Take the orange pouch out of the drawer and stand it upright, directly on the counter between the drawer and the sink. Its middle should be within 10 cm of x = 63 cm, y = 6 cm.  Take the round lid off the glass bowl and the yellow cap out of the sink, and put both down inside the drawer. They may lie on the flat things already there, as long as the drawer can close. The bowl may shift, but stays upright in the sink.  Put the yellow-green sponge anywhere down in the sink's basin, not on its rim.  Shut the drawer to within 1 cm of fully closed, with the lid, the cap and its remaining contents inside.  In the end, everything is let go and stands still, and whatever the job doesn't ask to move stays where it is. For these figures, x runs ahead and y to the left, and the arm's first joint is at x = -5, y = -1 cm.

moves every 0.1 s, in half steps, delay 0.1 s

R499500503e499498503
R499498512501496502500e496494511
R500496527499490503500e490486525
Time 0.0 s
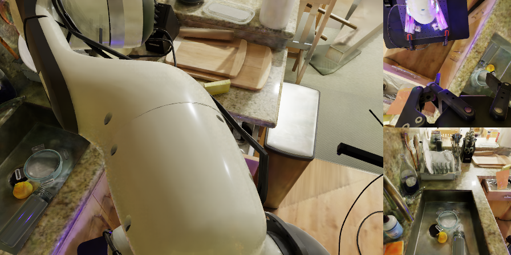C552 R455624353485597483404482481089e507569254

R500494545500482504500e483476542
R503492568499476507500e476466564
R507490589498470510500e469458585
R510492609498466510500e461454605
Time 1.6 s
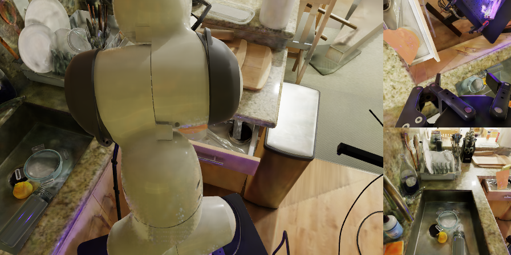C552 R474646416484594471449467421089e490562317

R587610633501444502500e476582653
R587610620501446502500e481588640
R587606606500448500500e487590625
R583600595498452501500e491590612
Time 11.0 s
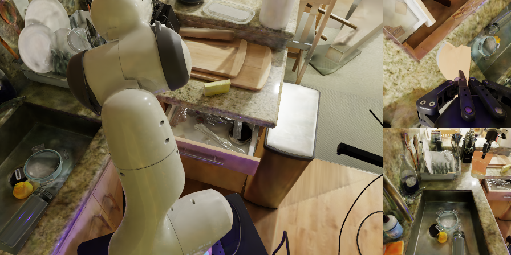C552 R440661447468592476423460450004e474581346

R425502538504512504496
R430514540504508504496
R434522538503506505496
R447518533503506505496
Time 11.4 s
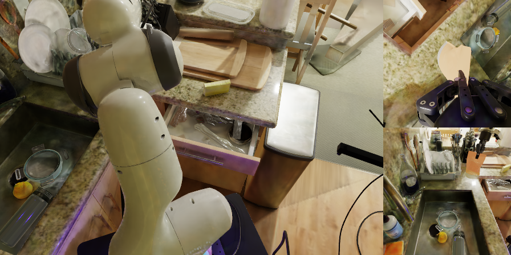C552 R429662450468592477421460453004e470585348

R462532531503504505496
R474538524503504505496
R482534522504506507496
R491528522504506507496
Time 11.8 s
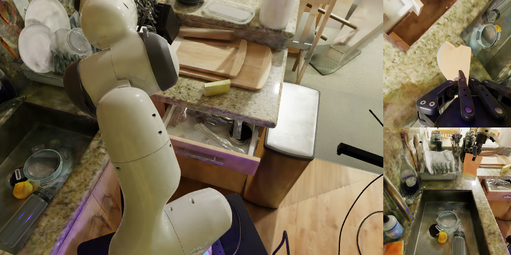C552 R426667452468592477421461454004e469588351

R497522521504504507496
R502516521504504507496
R501512520504502507496
R502510521504502509496
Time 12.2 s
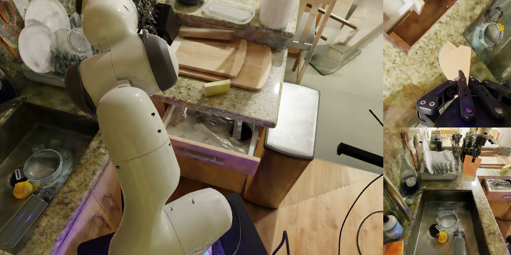C552 R426670453468592477420461455004e468590352

R505512522504502509496
R505514524504500509496
R508514525504500507496
R505514522504500507496
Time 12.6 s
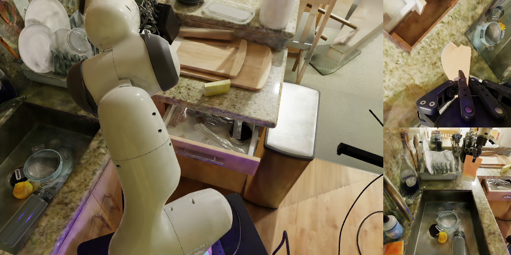C552 R428671454468592477420461455004e469590353

R498512519504500507540
R494510514504500507540
R491508513504498507540
R490506512504498507540
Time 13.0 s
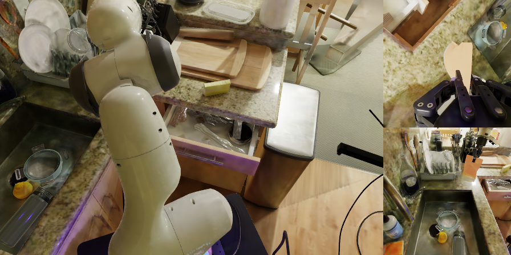C552 R430671456468592478419461456020e469591354

R490506512504498507539
R495506512504500507530
R496506511503500505521
R498502505502500504512
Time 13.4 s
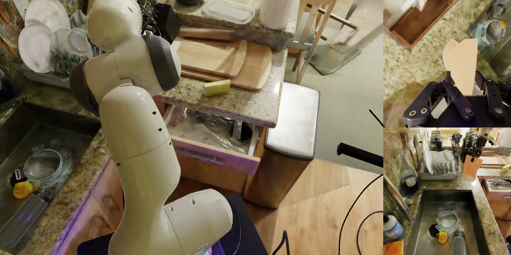C552 R429672457466591479421460455056e469591354

hold
hold
hold
hold
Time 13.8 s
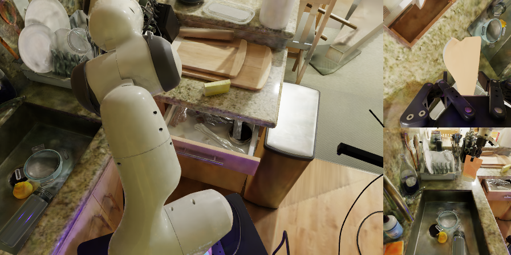C552 R428672457465591479421459454064e470592354

hold
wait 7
R513456504
R528412511
R508402489506486495500
